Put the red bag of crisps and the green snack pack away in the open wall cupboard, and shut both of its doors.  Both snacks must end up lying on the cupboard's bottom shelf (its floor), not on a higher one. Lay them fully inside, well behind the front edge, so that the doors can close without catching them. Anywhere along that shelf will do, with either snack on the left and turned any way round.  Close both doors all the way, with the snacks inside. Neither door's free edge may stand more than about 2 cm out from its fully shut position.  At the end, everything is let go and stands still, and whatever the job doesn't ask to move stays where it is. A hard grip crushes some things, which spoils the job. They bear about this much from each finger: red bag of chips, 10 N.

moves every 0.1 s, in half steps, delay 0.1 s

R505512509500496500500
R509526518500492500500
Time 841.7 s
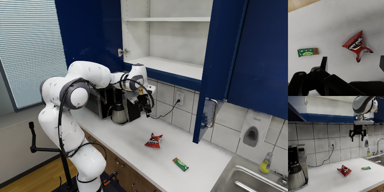C524 R502646499511599506451500587087e424561400

R523560544502480499500
R537592566502470499500
R545622585502460499500
R551640595500456500500
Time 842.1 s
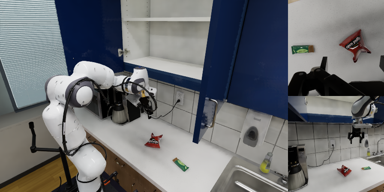C524 R505653504511599508445499583087e429561405

R554646601501452497500
R557644603501450497500
R556642606503450496500
R556642606504450495500
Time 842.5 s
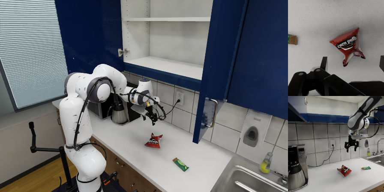C524 R511675516510599511428499569087e442563419

R553640603504452495500
R549640601506452494500
R544622592506458494500
R541604580507462496500
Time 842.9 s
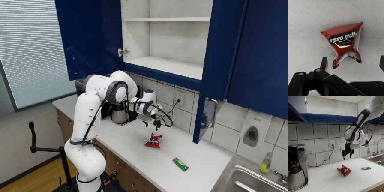C524 R517696528508598516414499551087e456571434

R534572564505472497500
R531546549503478496500
R523520535503486496500
R518504525503490496500
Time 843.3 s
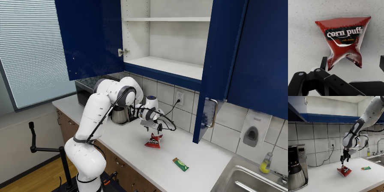C524 R520709535507598518408499540087e464579442

R514496518504494498500
R511494512502494499500
R510494510
R509496509
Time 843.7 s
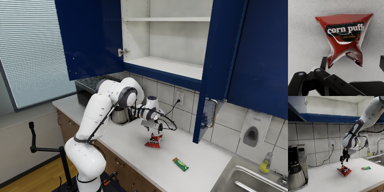C524 R521709537507598519408499538087e466580443

R506498508
R505500504
hold
hold
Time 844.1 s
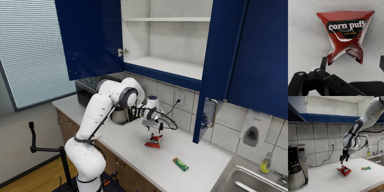C524 R522709538507598520407499537087e466581443

hold
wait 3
R500512504
R503526510
R507556521500502500500
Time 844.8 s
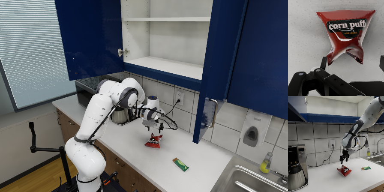C524 R522710538507598520407499536087e467582444

R512580535
R514592540
R516596543503506496500
R516588539503506496500
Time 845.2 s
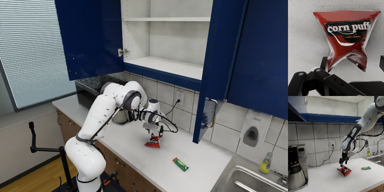C524 R523719540505598518406498535087e471587448

R516580534503506496500
R516564530503506496500
R516554526503506494500
R514538522503506494500
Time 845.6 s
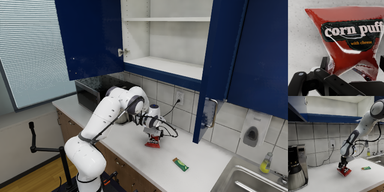C524 R524731543504598518406498535087e474595453

R509526518503506494500
R508516514502506495500
R506510511502506495500
R507506510502506495500
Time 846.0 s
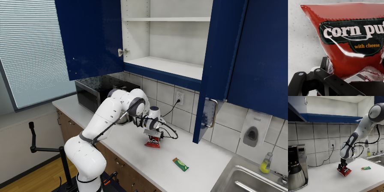C524 R525735545505598519406498535087e476599455

R506502508502506495500
R506502506503506496500
R506500506503506496500
R503502505503506496495
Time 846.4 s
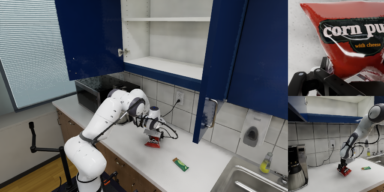C524 R525735545506598519407498536087e475599456

R502502504501504497495
hold
hold
hold
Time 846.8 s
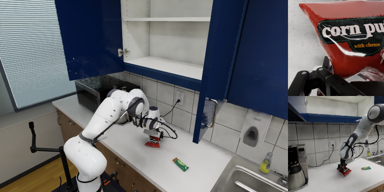C524 R525735546507598519408500538082e475599456

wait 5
R500492500
R500486500
R499464498
R498442496
R484408483
R471382468
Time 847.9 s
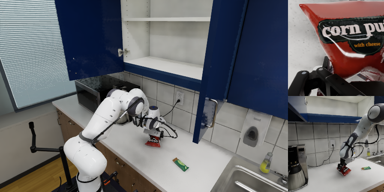C524 R526733547508598520408500538082e474598456

R455366449
R441360436496500505500
R443384435496500505500
R447410438496500505500
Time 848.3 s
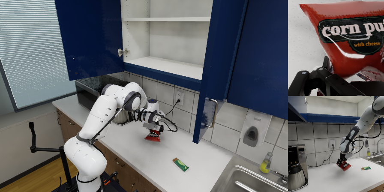C524 R525717546510597521407501538082e470589450

R457446448497500506500
R464472458497500506500
R471486468497500506500
R475490475497500506500
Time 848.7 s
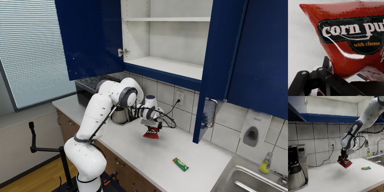C524 R521709542510597521407502537082e465581445

R478490480497500506500
R479488482497500506500
R483486484
R488488486
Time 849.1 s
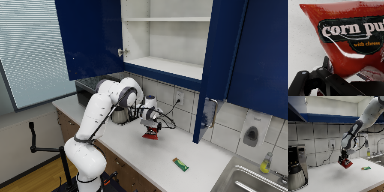C524 R520709540509598520408501538082e465581444

R494490492
R497496495
hold
R501504502
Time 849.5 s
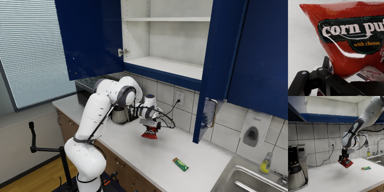C524 R518707538508598519408500538082e464579442

R502506504
R503504505
R503504505
R503504505
R503504505
R503504505
R503504505
R500486500502502499500
R497470495502504499500
R487422480504510498500
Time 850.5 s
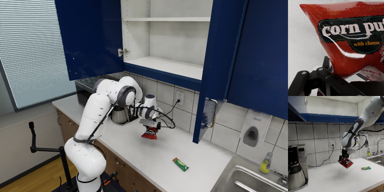C524 R518707538507598519407500538082e463578442

R478378462504514498500
R465340442504518498500
R454318427504520498500
R450310418503522496500
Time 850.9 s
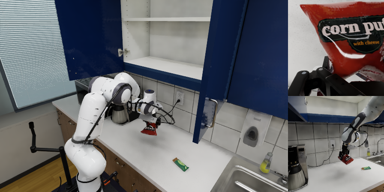C524 R517693537508597521409499541082e457573436

R448312415503524496500
R451318417504524495500
R458322421506524494500
R468324427508522494500
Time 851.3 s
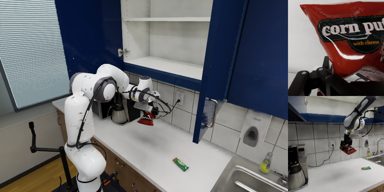C524 R512665529512597523413499549082e443564420

R476324434510522493500
R485324442513522491500
R491322448514520488500
R501320459516518487500
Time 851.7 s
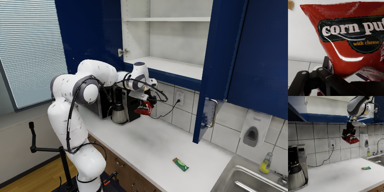C524 R508638522518595527416500555082e429561407

R509316466518518488500
R517316473520518487500
R524316478522516486500
R527318483522516486500
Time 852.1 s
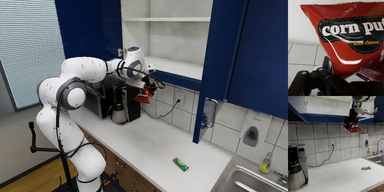C524 R509611517526590535419501559082e421561398

R531318486522514486500
R533318489523514483500
R536316490523514483500
R543318500525516482500
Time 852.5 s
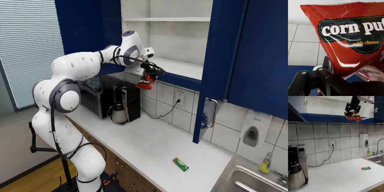C524 R512584516536582544421501562082e418562395

R549318508527516479500
R574354542525516480500
R601386575524514481500
R626436610518512486500
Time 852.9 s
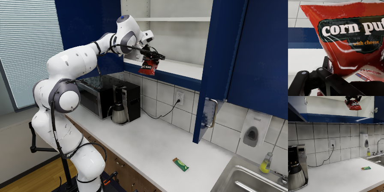C524 R516559517545572553424500565082e420561397

R642474631512510489500
R644498639508510494500
R640504636507508496500
R625508624506508499500
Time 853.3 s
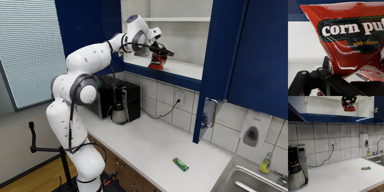C524 R532557532549567555425501566082e432561409

R613508610504506500500
R600512594503506501500
R587516583501506502500
R569518565497508504500
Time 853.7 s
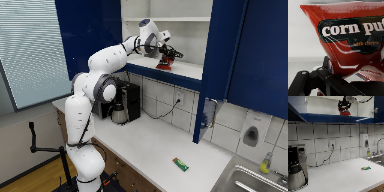C524 R546562547549568555425500566082e447565423

R555520552495508507500
R540516542495508507500
R534512534496506505500
R528506526497506504500
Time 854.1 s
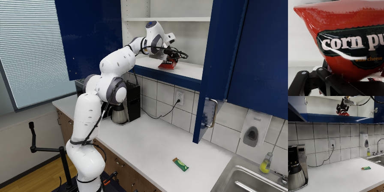C524 R553566553547571553425500566082e456570431

R522502520498508501500
R516498514500508500500
R512496510499508498500
R510494506499508498500
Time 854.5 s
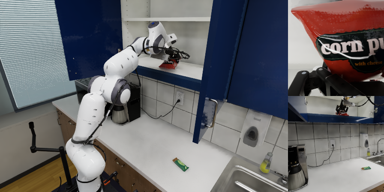C524 R555568555545572552425499566082e460573435

R509494504500508500500
R509494504502508499500
R509496504502508499500
R506498503
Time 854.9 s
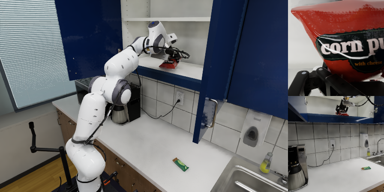C524 R555567556546572551426499567082e460574436

R505498504
hold
hold
hold
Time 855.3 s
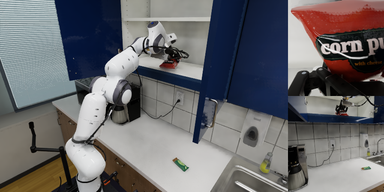C524 R556567556547572551427499569082e461574437

hold
hold
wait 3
R499500498500498500505
R499500498500498500505
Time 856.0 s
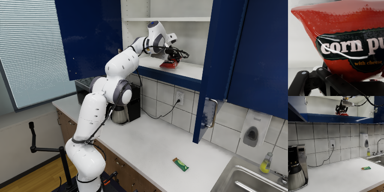C524 R556567556548572551428499569083e461574437

hold
hold
R492490493501498497500
R486482487503498496500
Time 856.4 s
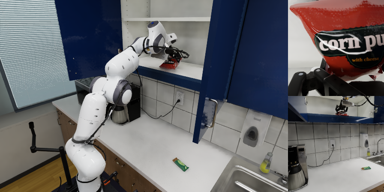C524 R556567556548572551428499569087e461574437

R473454471509498491500
R460434458513498486500
R433432429513498486500
R411442400512500489500
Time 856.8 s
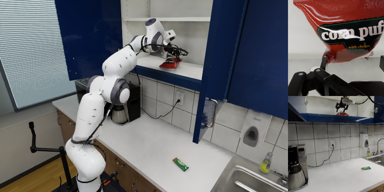C524 R554559554551567554427500569087e457571433

R388468374508500494500
R373494355
R365520343499502498500
R364538339497504499500
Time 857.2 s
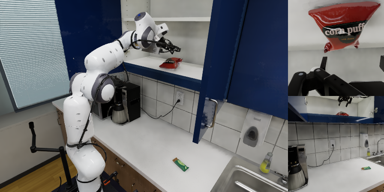C524 R540549541553563557427498569087e442563418

R384582346495514507500
R408622356493526513500
R449666387491540521500
R482692415489550526500
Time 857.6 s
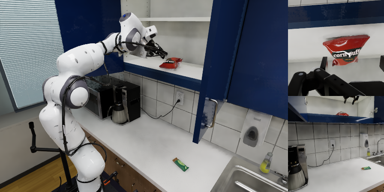C524 R524555521554567552433497574087e423561401

R506702435488558529500
R520700448486560530500
R526694455486560528500
R529686457487560527500
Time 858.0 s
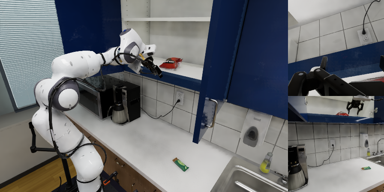C524 R525583511553578533456493589087e417562399

R532684463488560524500
R535682463490560524500
R536682465491560521500
R537680467492558518500
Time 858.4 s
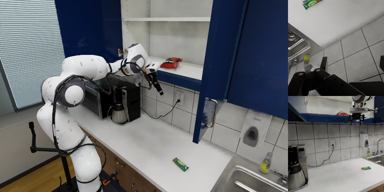C524 R530610505548587513485494599087e421561405

R539678468491558514500
R540678469492556511500
R544678472493556508500
R546678476496554505500
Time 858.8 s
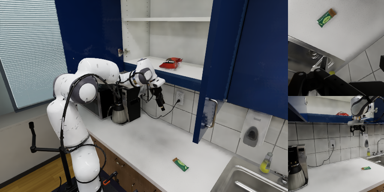C524 R536636499541591495514498599087e431561412

R548676479496554502500
R551678484499554498500
R552676488501552497500
R555676493502552495500
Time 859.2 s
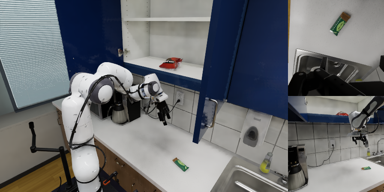C524 R543662493536591480542503591087e446564419

R561674495503552494500
R564674497502552492500
R564672500502550492500
R559670505502550492500
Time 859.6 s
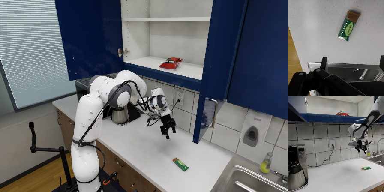C524 R550687488532590469565503576087e463571426

R553650510501542493500
R547630511502536495500
R535592515502526495500
R526562515502520495500
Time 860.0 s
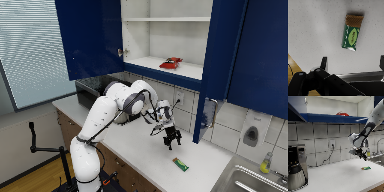C524 R558709485526589462580502560087e477583433

R516532517502510495500
R507512517501506497500
R501502515
R498500513
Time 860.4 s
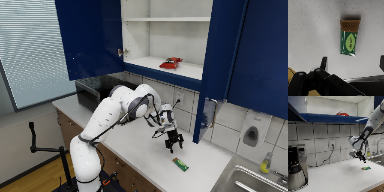C524 R561715486525588461583501555087e481588436

R494500510
R493504508
R493504508
R496504505
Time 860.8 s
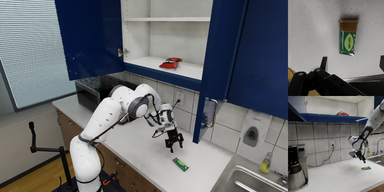C524 R561714487525588460584500555087e481588437

R497502504
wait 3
R502510495
R504520491
R513546482502498499500
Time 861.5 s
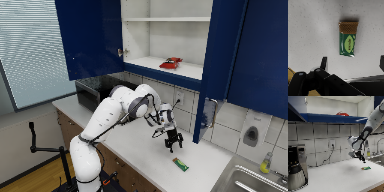C524 R560715487525588460584501554087e482589437

R522566473
R529582469504494498500
R531590468504494498500
R527584474504494500500
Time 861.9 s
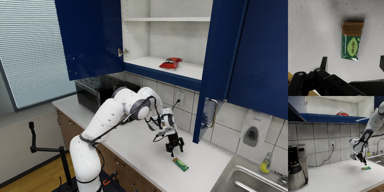C524 R562723483525588459584502555087e484592438

R525572480506496499500
R523556488506496499481
R521542493505496497481
R517530498505496497485
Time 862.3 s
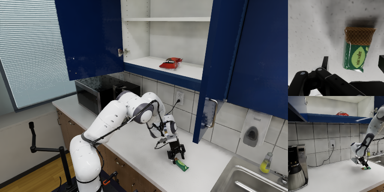C524 R565734478525588459583502555079e488597439

R514520501506498499495
R511514503506498499500
R509508504506498499500
R507506505506496499500
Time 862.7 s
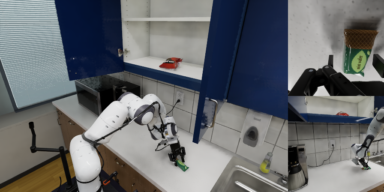C524 R566736478525587458583502555068e489599439

R506506503506496499500
R506506503506496499460
R505504502504498500460
R502504499504498500460
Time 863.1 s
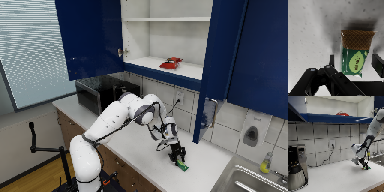C524 R567737478526588460583501556060e490599439

R499502498502498499460
R495500498500498500460
R492500498500500500460
R492500498500500500460
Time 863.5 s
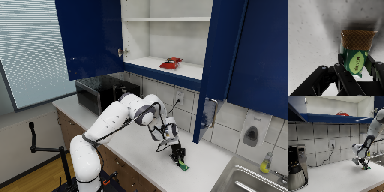C524 R568737478527588461583500556040e490600439

R492500498500500500460
R492500498
R492500498
R492500498
R494500497
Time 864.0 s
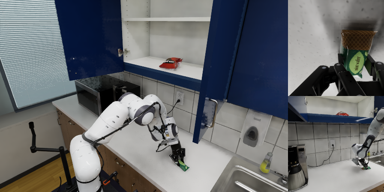C524 R567737478527588462582500557040e490599439

R495492498
R497486499
R499464498
R500444500
